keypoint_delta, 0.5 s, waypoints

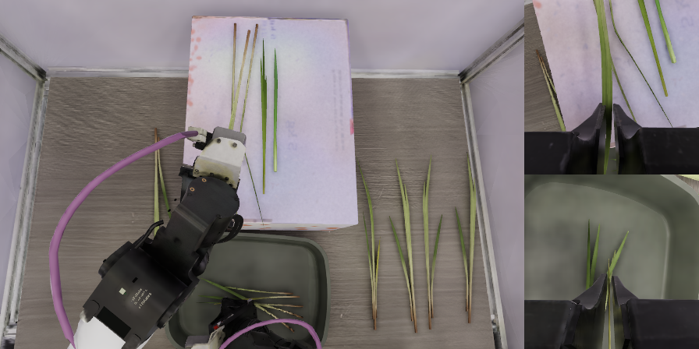R -69 781 -120, -73 63 27, -5 -44 90, 5. L -61 555 106, 16 65 74, 96 6 -26, 5. Camera 851, 2 98 21, 100 -2 0

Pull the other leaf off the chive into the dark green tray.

R491503505494485522498487513 L503533559481514492489520482
